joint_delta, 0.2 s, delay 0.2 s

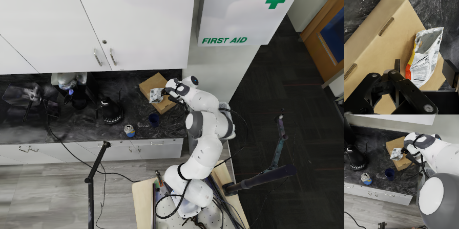R joints -48 38 40 -110 24 149 -17, 677 -40 157, 30 51 -81, 24 78 58, 63. Camera -60 96 1356, 43 -11 -90, -25 -97 0

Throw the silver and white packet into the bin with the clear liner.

R492511508519514478484499
